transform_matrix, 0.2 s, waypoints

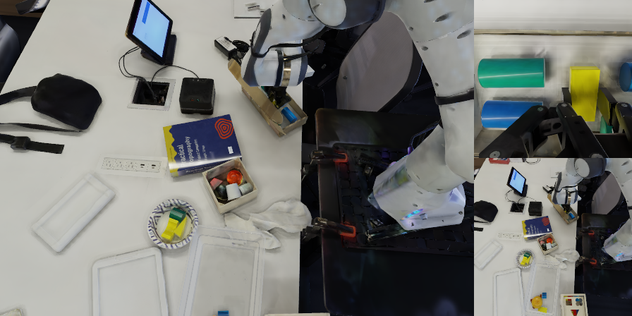R 315 -403 32, 0 -1 -100, -59 80 0, 34. Camera 416 327 933, 2 -48 -88, -100 -7 2
matrix: -0.804 -0.594 -0.004 0.315 -0.594 0.804 -0.005 -0.403 0.006 -0.002 -1.000 0.032; gripper: 0.034

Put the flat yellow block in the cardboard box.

matrix: -0.807 -0.591 -0.004 0.315 -0.591 0.807 -0.005 -0.402 0.006 -0.002 -1.000 0.035; gripper: 0.041
